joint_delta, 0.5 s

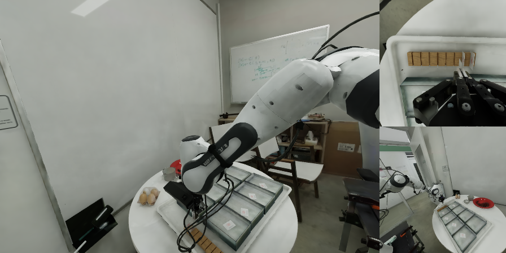R joints 30 64 -23 -79 31 139 101, 703 145 117, 3 0 -100, 96 -26 3, 2. Camera 400 572 628, 55 -80 -24, -83 -55 -9

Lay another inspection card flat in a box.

R477495531500458512295498
